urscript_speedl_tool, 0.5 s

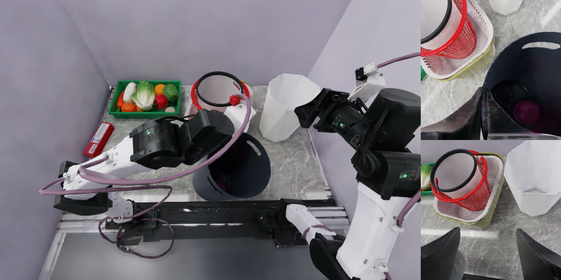R 281 398 337, -16 31 94, 97 24 8, 73. L 41 463 292, 52 53 67, 68 22 -70, 5. Camera 864, 2 86 51, 100 -2 0

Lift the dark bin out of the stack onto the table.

speedl(in_tool([0.000, 0.000, 0.000, 0.00, 0.00, 0.00]), a=5) # right
rq_move(44) # right
speedl(in_tool([-0.009, 0.037, 0.114, -0.33, 0.08, 0.00]), a=5) # left
rq_move(255) # left
